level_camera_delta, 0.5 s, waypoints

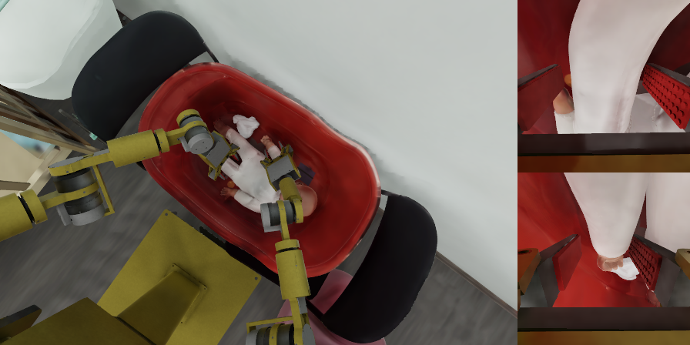R 54 1072 189, -13 78 61, -84 24 -49, 49. L -109 1115 126, 22 94 -26, 58 9 81, 77. Camera 1142, 0 100 10, 100 0 0

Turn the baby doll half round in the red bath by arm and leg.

R498505505500500500502 L502500497500499500501
